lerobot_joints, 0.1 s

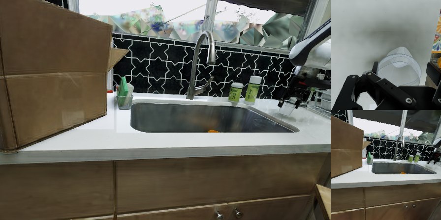R joints -13 11 -48 -123 16 137 -21, 505 306 294, 9 10 -99, -64 77 1, 88. Camera -517 424 489, 81 49 -32, 54 -83 10
{"j1.pos": -12.9, "j2.pos": 10.9, "j3.pos": -47.7, "j4.pos": -122.6, "j5.pos": 16.5, "j6.pos": 137.5, "j7.pos": -20.8, "grip.pos": 100}

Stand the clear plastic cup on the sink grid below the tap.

{"j1.pos": -13.0, "j2.pos": 12.2, "j3.pos": -47.6, "j4.pos": -122.7, "j5.pos": 17.0, "j6.pos": 138.6, "j7.pos": -21.3, "grip.pos": 100}
